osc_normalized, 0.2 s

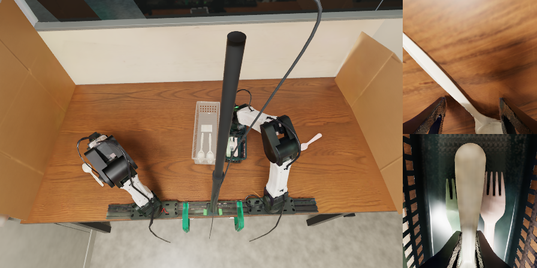R 349 -116 43, 15 -1 -99, -12 -99 -1, 14. L 201 428 17, 0 0 -100, 39 92 0, 52. Camera -199 46 985, 51 -1 -86, -3 -100 -1

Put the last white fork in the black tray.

[0.001, 0.000, 0.003, 0.002, -0.005, 0.000, 1.00, 0.000, 0.000, 0.000, 0.000, 0.000, 0.000, -0.13]
